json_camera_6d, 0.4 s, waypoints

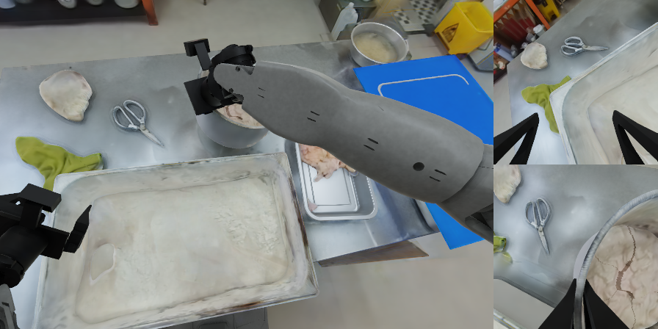R -104 -152 551, -43 -6 90, 84 -39 37, 8. L -358 74 451, -9 -49 87, 84 43 33, 89. Camera 663, 8 -38 -92
{"right": {"position": [-0.104, -0.152, 0.551], "rotation": [-0.329, -0.920, -0.212, 0.843, -0.387, 0.373], "gripper": 0.008}, "left": {"position": [-0.358, 0.074, 0.451], "rotation": [0.532, -0.758, -0.378, 0.842, 0.428, 0.328], "gripper": 0.089}}

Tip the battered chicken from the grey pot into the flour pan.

{"right": {"position": [-0.119, -0.178, 0.441], "rotation": [-0.364, -0.886, -0.286, 0.675, -0.463, 0.575], "gripper": 0.000}, "left": {"position": [-0.358, 0.074, 0.451], "rotation": [0.532, -0.757, -0.378, 0.842, 0.429, 0.327], "gripper": 0.089}}
